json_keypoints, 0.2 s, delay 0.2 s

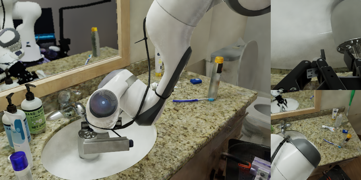R 640 -11 -10, 39 -57 -72, 85 52 5, 39. Camera 246 626 527, 33 -83 -45, -93 -37 0
{"arm": {"points": [593.0, 57.7, 76.9, 614.5, -26.2, -11.2, 664.9, 4.6, -8.4]}}

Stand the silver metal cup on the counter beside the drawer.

{"arm": {"points": [618.3, 36.7, 33.5, 643.4, -47.1, -53.8, 693.8, -15.2, -49.6]}}
